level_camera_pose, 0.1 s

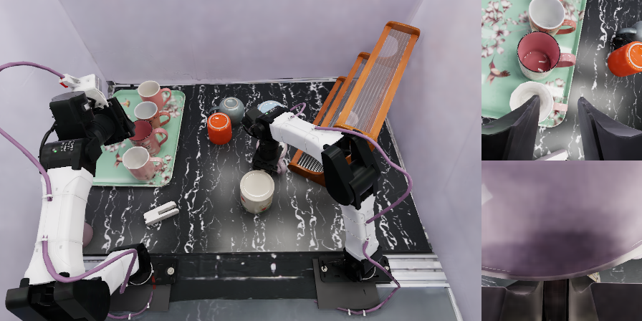R 69 803 413, 3 100 0, 93 -3 -38, 12. L -314 577 446, -3 52 86, 96 -22 17, 39. Camera 852, -1 86 51, 100 1 0
R517701353503600500593497462012 L422644362497552586596478517039

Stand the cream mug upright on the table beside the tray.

R514680343497600493591500458000 L435631359515518597586450496040
